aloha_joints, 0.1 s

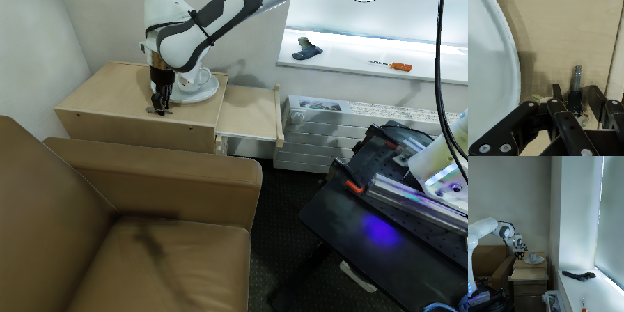R joints 15 70 15 -61 -17 138 -10, 728 334 51, 13 9 -99, -63 77 -1, 35. Camera 106 624 519, 47 -50 -72, -68 -73 6
[0.259, 1.219, 0.255, -1.064, -0.301, 2.411, -0.173, 0.39]

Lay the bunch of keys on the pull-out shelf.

[0.256, 1.224, 0.258, -1.057, -0.297, 2.398, -0.179, 0.00]
